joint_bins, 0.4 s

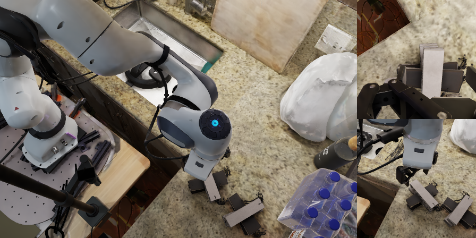R joints -28 18 -46 -119 19 130 41, 552 181 261, 0 2 -100, 59 81 2, 79. Camera 627 -63 1157, -24 33 -91, 81 59 0

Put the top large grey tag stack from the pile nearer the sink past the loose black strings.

129 128 127 128 128 128 128 255
